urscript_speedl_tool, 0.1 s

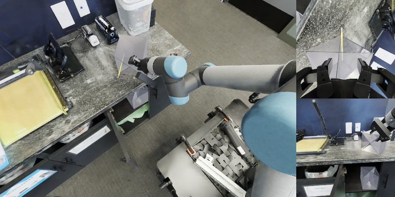R -62 619 493, -57 63 53, -71 -70 8, 50. Camera 1147, 0 89 45, 100 0 0

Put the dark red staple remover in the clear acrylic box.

speedl(in_tool([0.005, -0.003, 0.002, 0.00, 0.00, 0.00]), a=5)
rq_move(105)
